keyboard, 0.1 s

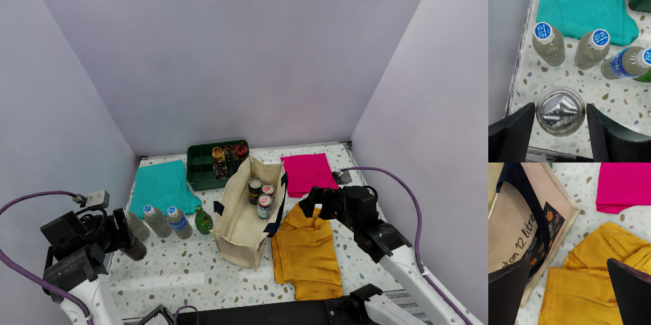R 217 669 362, -36 48 80, 92 32 22, 85. L -381 623 241, -21 67 71, 96 0 28, 57. Camera 901, -2 78 62, 100 2 0

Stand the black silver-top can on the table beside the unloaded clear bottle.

L> a10 f10 s1 q1 x40
